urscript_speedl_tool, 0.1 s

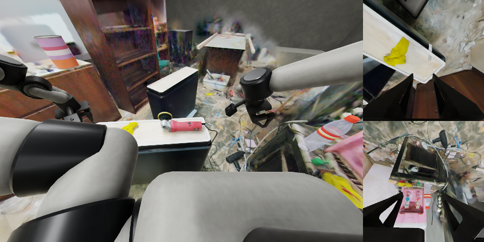R 330 290 308, 58 81 -11, 17 1 98, 89. L -426 345 314, 0 100 0, -77 0 -64, 43. Base. Camera 1202, 1 71 70, 100 -1 0

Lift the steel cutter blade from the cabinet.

speedl(in_tool([0.000, 0.000, 0.000, 0.00, 0.00, 0.00]), a=5) # right
rq_move(3) # right
speedl(in_tool([0.000, 0.000, 0.000, 0.00, 0.00, 0.00]), a=5) # left
rq_move(130) # left
set_base([0.049, -0.001, 0.02])
